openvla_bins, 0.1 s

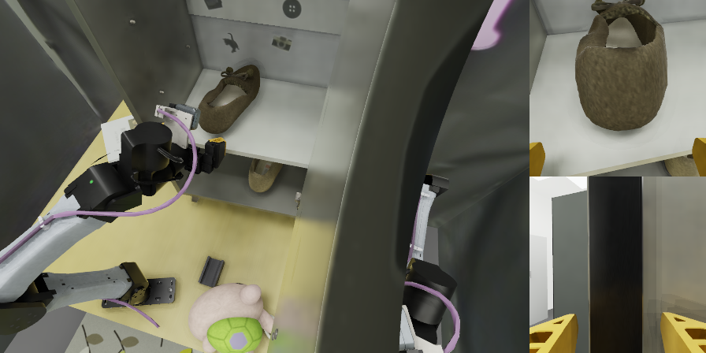R 56 205 349, -91 -12 -41, -10 -87 49, 49. L -146 -92 640, 35 -56 75, 92 33 -18, 92. Camera 889, 0 -50 -86

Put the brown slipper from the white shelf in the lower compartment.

128 128 128 128 128 128 136 128 128 128 129 128 128 255
